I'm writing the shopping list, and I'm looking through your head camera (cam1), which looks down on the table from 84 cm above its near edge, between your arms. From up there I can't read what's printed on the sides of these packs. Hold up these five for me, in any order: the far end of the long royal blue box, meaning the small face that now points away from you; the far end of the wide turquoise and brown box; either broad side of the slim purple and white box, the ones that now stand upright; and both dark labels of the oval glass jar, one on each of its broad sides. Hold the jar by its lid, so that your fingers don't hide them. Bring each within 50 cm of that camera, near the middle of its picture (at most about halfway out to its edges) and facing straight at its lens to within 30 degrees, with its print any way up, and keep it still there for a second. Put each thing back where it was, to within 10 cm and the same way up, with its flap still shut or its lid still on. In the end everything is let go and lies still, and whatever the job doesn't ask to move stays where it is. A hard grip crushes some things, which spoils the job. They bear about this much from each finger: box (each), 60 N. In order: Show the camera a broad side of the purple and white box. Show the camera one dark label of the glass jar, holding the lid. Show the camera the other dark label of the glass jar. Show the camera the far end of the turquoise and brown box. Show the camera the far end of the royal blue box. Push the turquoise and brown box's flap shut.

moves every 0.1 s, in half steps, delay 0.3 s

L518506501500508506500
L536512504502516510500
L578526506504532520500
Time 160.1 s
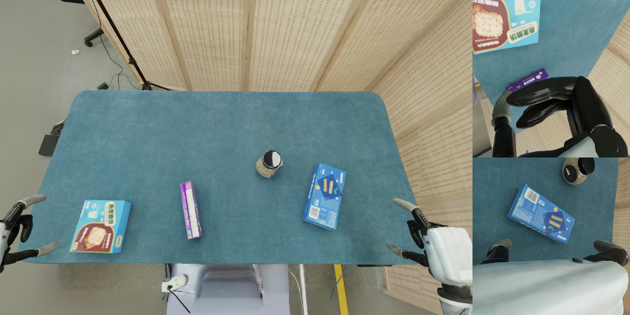C569 R597626253467580551494445583104e614564178 L390625256555568548488449585103e375558181

L607540507504546529500
L626546505504554531500
L625548503506554534500
L630554499506556534495
L633558496505558537495
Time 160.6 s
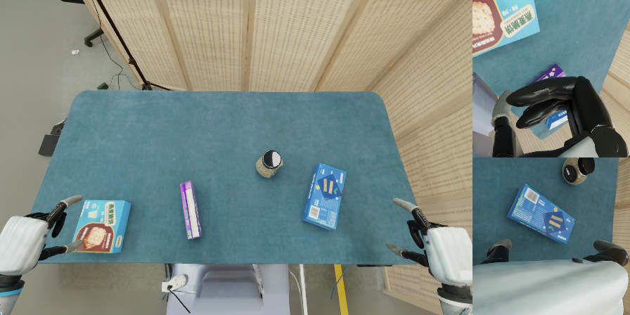C569 R597626253467580551494445583104e614564178 L407631257553577537519447583103e375562186

L631562492505560537500
L629562491505560537500
L615562490504556535500
L606560488503552533500
L580558488504540524500
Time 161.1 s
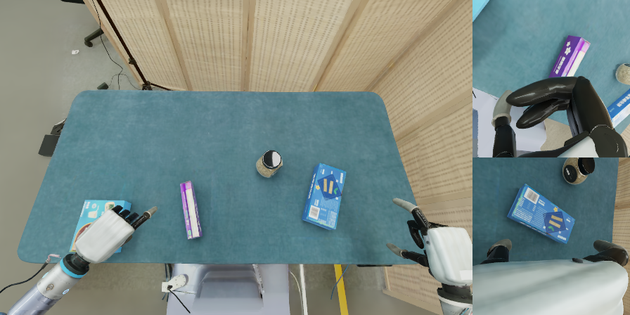C569 R597626253467580551494445583104e614564178 L439645256538591518571459557100e378568201

L561556490501530519500
L526544495501516513500
L510526498502506504500
L500514500
L501506497
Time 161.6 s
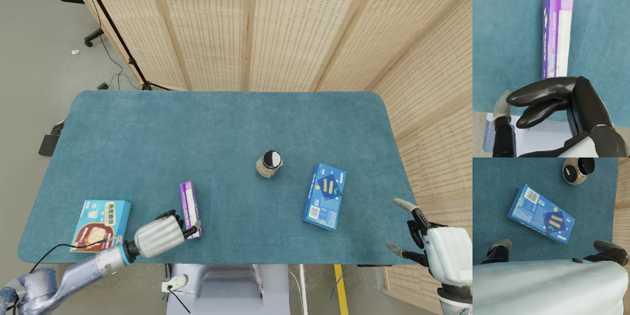C569 R597626253467580551494445583104e614564178 L460659254521597510594477526100e386572216

hold
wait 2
L505508502497500508500
L514516503494500518500
L526526506492500527491
L531538506490500533491
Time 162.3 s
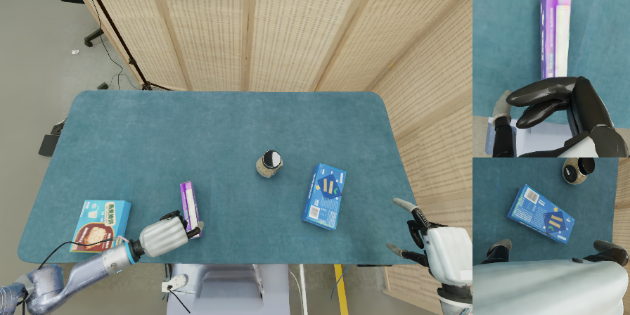C569 R597626253467580551494445583104e614564178 L461662254519598510595479525100e387574218

L525544502491500521480
L516546497494500507484
L504538500499500503487
L500526500498500501495
L499514498500500500478
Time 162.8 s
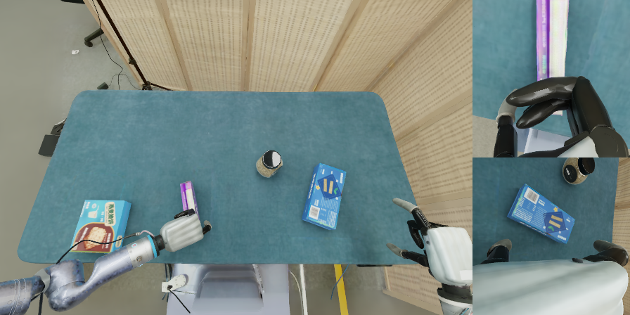C569 R597626253467580551494445583104e614564178 L466671256499600505597499525077e390574221

L500506500500502500481
L502502499500500500481
L501502502500500500490
L502502499499500498484
L502504499500500500488
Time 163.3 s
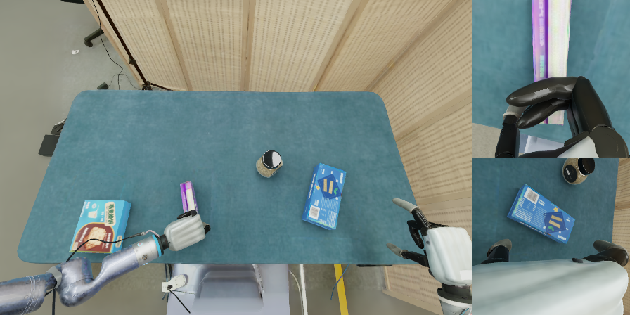C569 R597626253467580551494445583104e614564178 L466676255498600505597500525043e391579222

L502494499500500500487
L499486498498500501487
L500464500
L502446506
L509426505504502494490
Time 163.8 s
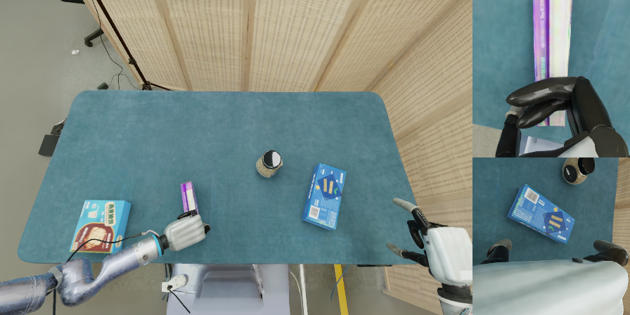C569 R597626253467580551494445583104e614564178 L466676255498600504597500525036e391578222

L510416504508502488490
L521396509514504472490
L526384511520506461490
L530374509530510453490
L531370511531510446490
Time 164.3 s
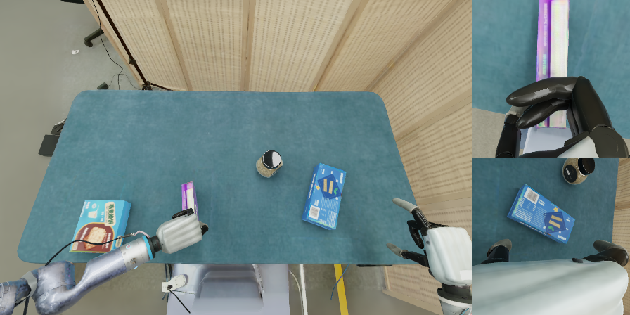C569 R597626253467580551494445583104e614564178 L467660255505600507597494524036e388568220

L533372510529510446490
L533378510528510447490
L535372511529510444490
L537368510530510444490
L539364510532510441490
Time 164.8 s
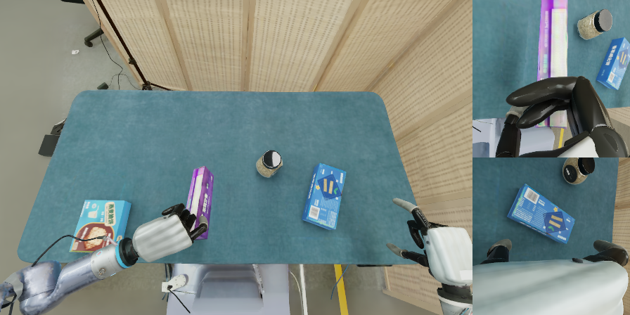C569 R597626253467580551494445583104e614564178 L475629258547584526586449510036e386569217

L539364510532510441490
L539362510532510441490
L538362508532512441490
R489504511497502499500 L535374507527510445490
R476508521494502496500 L531384506525508450490
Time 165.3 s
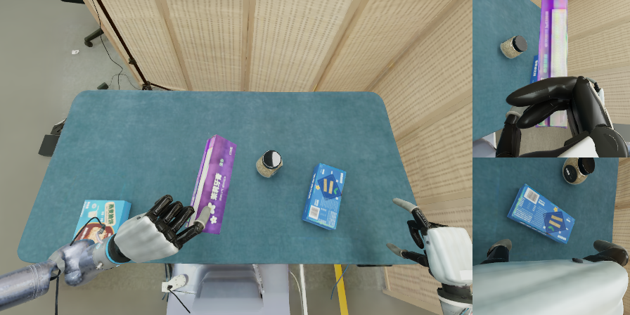C569 R597626253467580551494445583104e614564178 L485596260582543538551415485036e392582220

R450516545487504495500 L521416504517508464490
R432524566482508493500 L514444503514506477490
R405530584477508492500 L505474502506502489490
R394534593474510494500 L502488499
R388534591472508496500 L498494501
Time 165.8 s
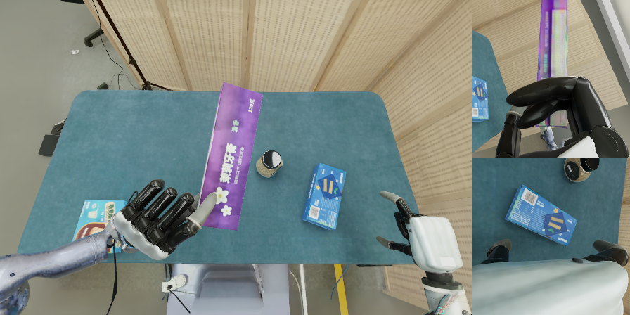C569 R590629260473584546494451587104e613565183 L492569262594500535513407465036e407592229

R393534586474510496500 L498494501
R394532584475510493500 L498496501
R392530583474510496500 L500496500
R395530581475510493500 L500496500
R396528579475510491500
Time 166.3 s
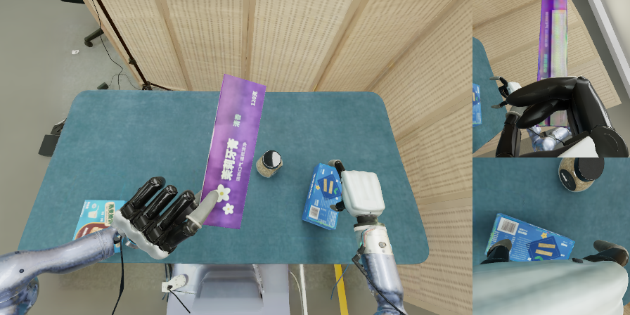C569 R566637282486595528498471596104e606573207 L493567262594497535510408463036e410593230

R397530574475510493500
R397532574475510493500
R420538551481506495500
R442536531488502498500 Le497508493
R474530511493502499500 Le497508493
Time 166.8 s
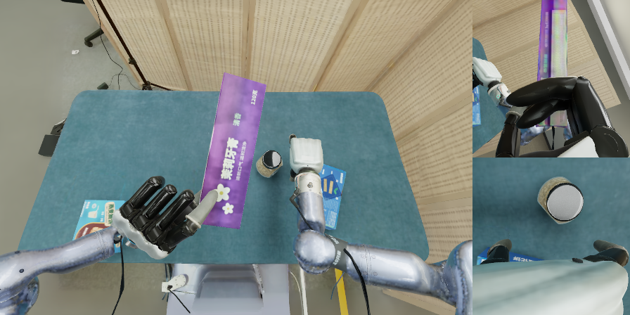C569 R543645303498600508507493599104e581578234 L493567262594496535510408463036e410593230

R486520502
R497510499
R498504501
hold
hold
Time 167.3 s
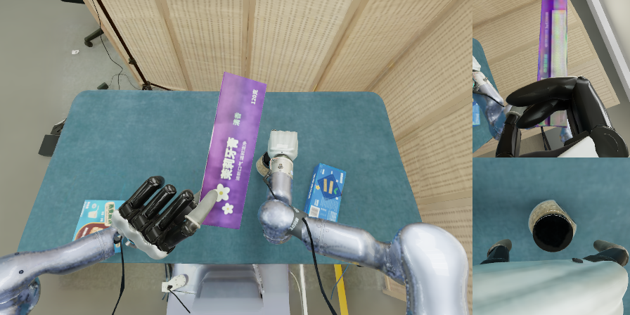C569 R533651309499600500509500600104e566581239 L493567262594496535510408463036e409593230

hold
hold
hold
hold
hold
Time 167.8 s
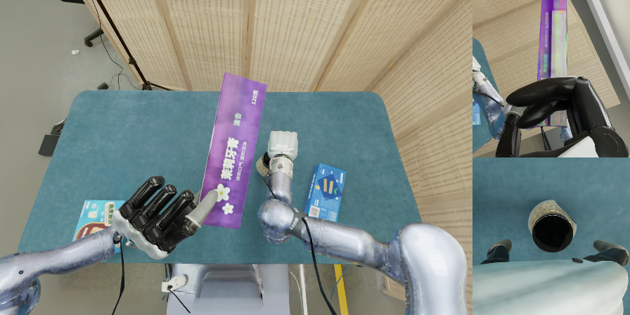C569 R533652309499600500509500600104e567581239 L493567262594496535510408463035e408593229

R500510500500492500500 L494516500497498508490
R500520500500484500500 L488530503493496514490
R506536498500484500491 L475566508484494533490
R506544500502486499491 L465592510476492547490
R504542498499492498491 L453614513470488558490
R501530497 L453624513467488562490
R500514500500500500466 L450628515466488564490
R502508499500500500468 L450628515468488563490
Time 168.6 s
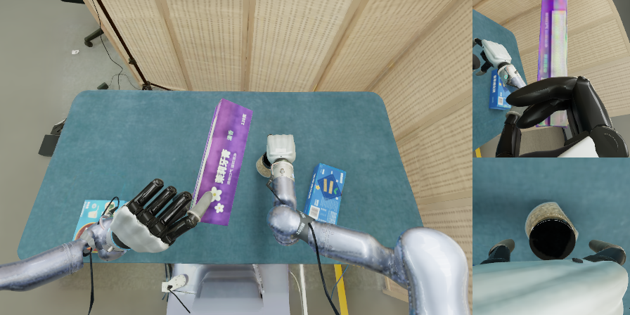C569 R533659309499600500498500600095e570584237 L488582264589525538535409476035e397586224

R502504499500500500469 L450626515468488563490
R504506498500502500478 L449628513466488564490
R504498498500502500478 L449626513468488563490
R503488497498500501478 L452624514468488563490
R503466497 L456620510469490561490
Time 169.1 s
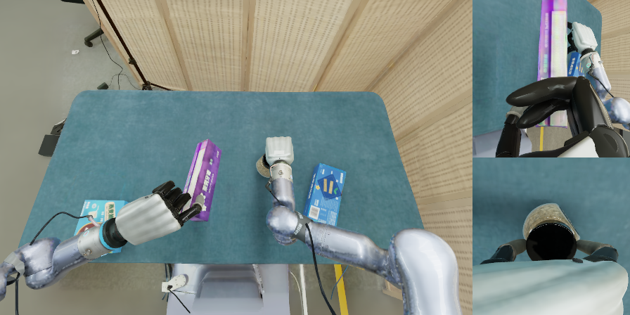C569 R533662309500600501497499600064e569585237 L475615267556577530580440505035e386566218

R504444505 L459614506472492557490
R507434506507498497490 L472596496480494541490
R506436500511492495490 L484578487486496528490
R508448488524476490490 L501562471492498512490
R515460483535464485490 L509550466
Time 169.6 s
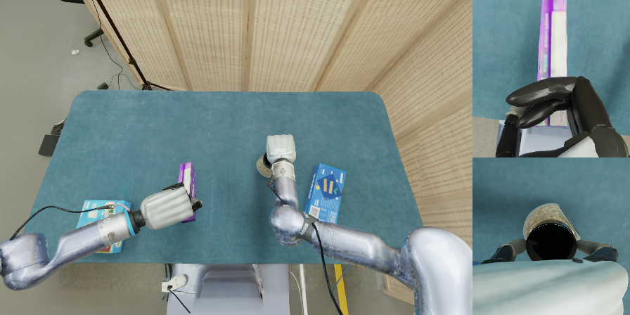C569 R533655308499600500496500600063e572582237 L464645270507599509597491523035e389555222

R514474472537452480490 L510548461
R516474471537446475490 L509548464
R513476469525438472490 L508546468
R510474467515436468490 L505548470
R509470470509438459490 L502548475
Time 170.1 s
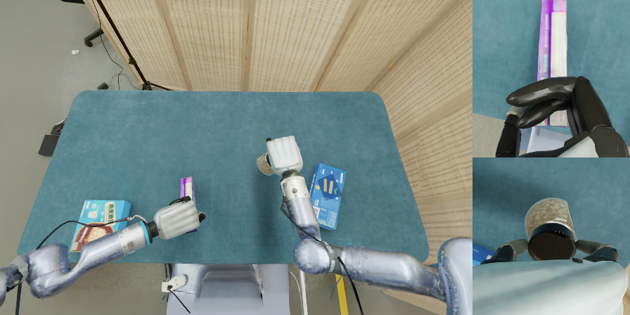C569 R534646303506597524466480592063e583577233 L464660262499600505597500524035e389564222

R507470471505438455490 L500548478
R504468474503442451490 L499542483
R504466479503444446490 L498536486
R499460477504444448490 L498526490
R497454477510442448490 L497518493
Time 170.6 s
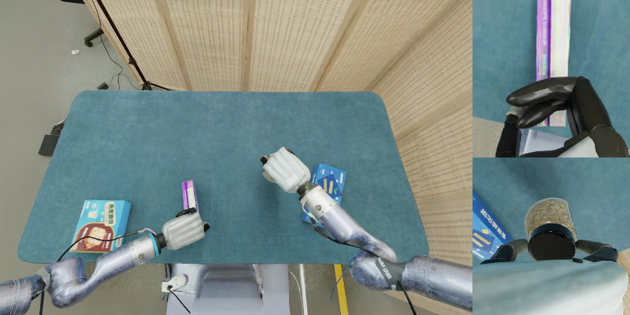C569 R535640295518591538418492557063e593559227 L466671256499600505597499525035e389576219

R494448476516440450490 L497512497499500503524
R492444475519440453490 L495510498499500503524
R489442479525438457490 L496506500499500503530
R487444479527436460490 L496502500500500500522
R483444481528436464490 L497492499500500500515
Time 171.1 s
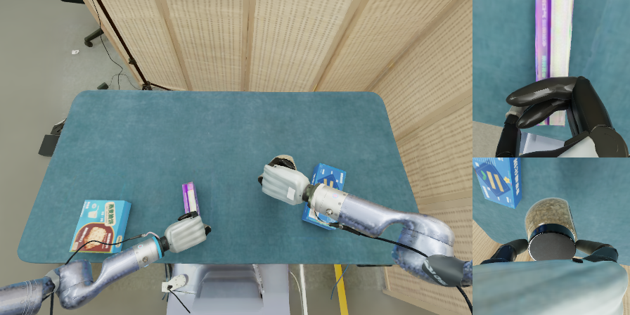C569 R534631287532577555406531512063e587536224 L467675254499600505597500525041e389580218

R484442483530434468490 L496484500501500502508
R482442484532434473490 L492466501499500503512
R484440483536436476490 L488454503498498501511
R481438482537436480490 L461452510494490502513
R480436484541436483490 L436458514489482505510
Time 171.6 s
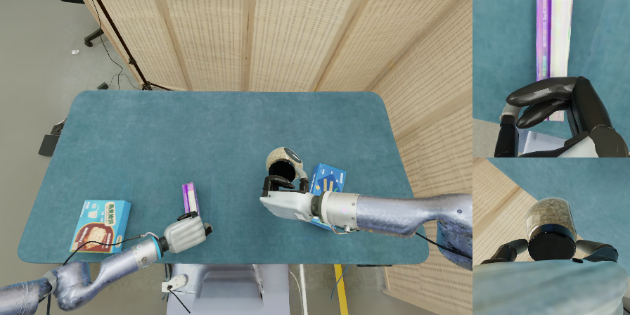C569 R531618282513551585425561475063e579522219 L466673254499600504597500525067e388577218

R478428483543438488490 L397472524482474510510
R475420482544442492490 L377482528478468509508
R473414483547444498490 L364488532479466513509
R471410482548444501490 L361488531479466513508
R473414483545452505490 L360488529479466511509
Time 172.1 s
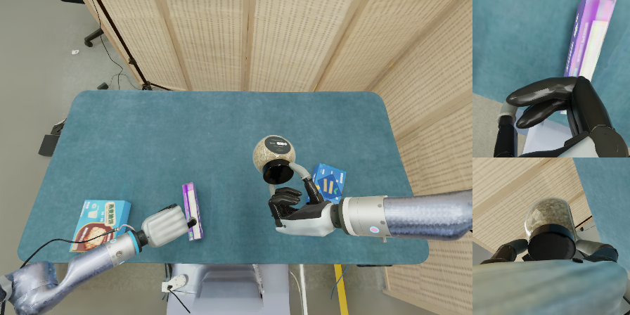C569 R525602277467519592455583466063e579516213 L452663257498600492592505540080e385562216

R476420484542456506490 L358488530479468513507
R483442490529470507490 L359486527479468513508
R489460494518482506490 L359484527479468513507
R493478499508492503490e492496501 L359484525480468515509
R496488502e490494502 L360484524480470515507
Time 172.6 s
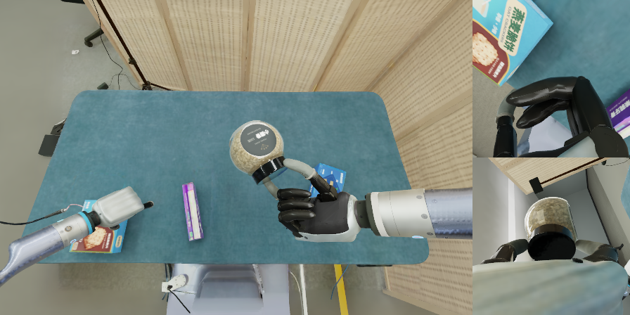C569 R519582272429485569466593484063e581515207 L418660263498595469573523564088e388546217

R498492501 L384494519483476511507
R497492499 L404506515487482510506
R496492500 L447524507492490506506
R496492502 L467532505495496504505
R498494501 L491530499
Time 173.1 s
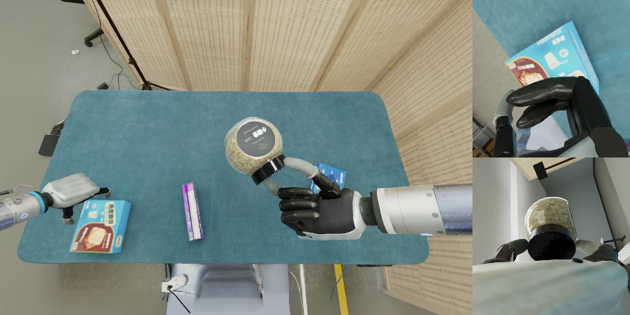C569 R518580272425481564465593487063e581514207 L387658267502587452550541576095e393542222

L490522498
L496510500
L494502502
L494498502
L494498502
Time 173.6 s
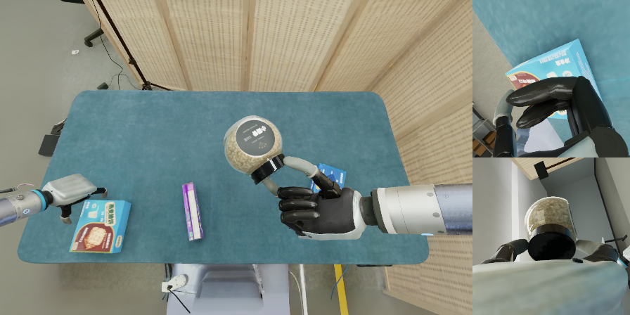C569 R518579272426481564465593487063e581514207 L382664268503586448547544576097e393549225

L494500502
L496500502
hold
hold
hold
hold
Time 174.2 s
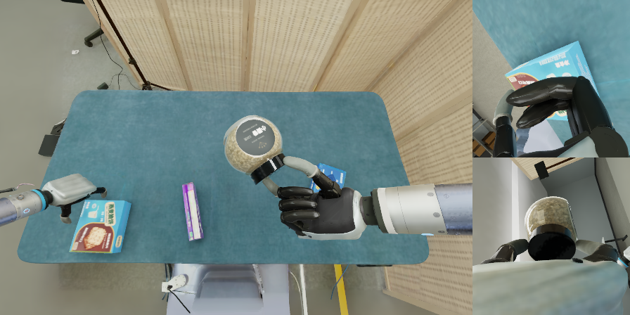C569 R518579272426480564465593487063e581514207 L382664268502586449547544576097e393549225

R498502501506504500490
R498502501513508499490
R498504505523516497490
R499504509531522496490
R501502508524520496490
R504502509516516497490
R503502507508508499490
R503504503
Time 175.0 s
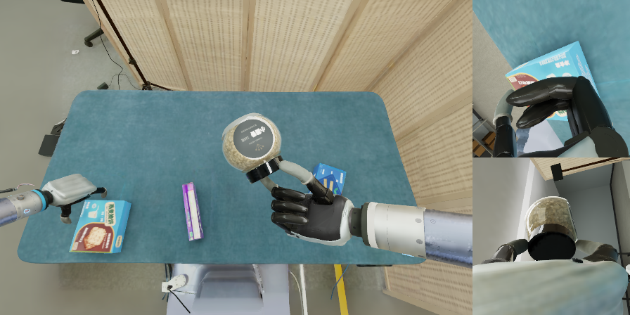C569 R516579272431470566466594507063e582511200 L382664268502586449547544576097e393549225

R503502501
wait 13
R507512501497506497490 L500506500
R512526503494510496490 L500514500
R525552507486520493490 L499532498
R536574513476530490490 L500544500
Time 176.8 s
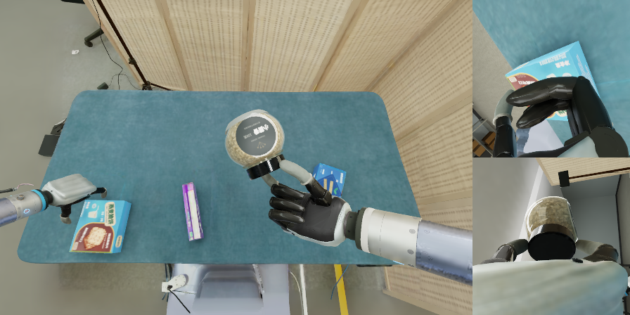C569 R517580273435468569468594513063e582511198 L381664268502586449547544576097e393550225

R541592511473536488490 L501542487
R543600510471538488490 L501534478
R545610503464542491490 L501518462
R548612499460546493490 L502512449
R539608490457546496490 L500504439
